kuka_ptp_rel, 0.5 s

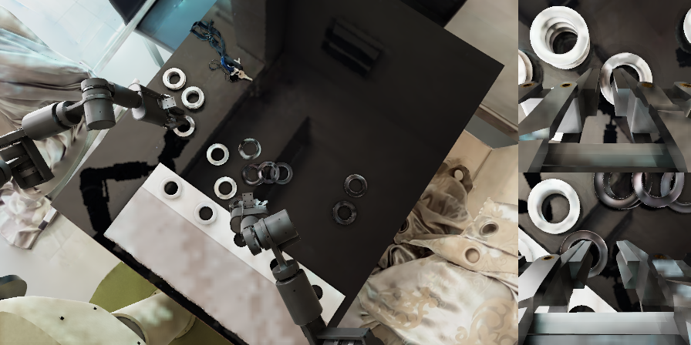R joints -31 89 25 -75 47 83 20, 459 -42 30, 25 23 -94, 67 -74 -1, 28. L joints -121 -76 129 -96 -29 88 -4, 554 277 34, 31 -24 -92, -61 -79 0, 14. Camera 365 -145 1202, 16 11 -98, 58 -82 0

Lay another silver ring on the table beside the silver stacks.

R: PTP_REL {A1 -0.22, A2 0.63, A3 -0.01, A4 1.23, A5 -0.40, A6 -0.61, A7 -0.42}
R: GRIP(31.0)
L: PTP_REL {A1 0.28, A2 0.02, A3 0.01, A4 0.30, A5 0.16, A6 -0.48, A7 0.20}
L: GRIP(11.3)
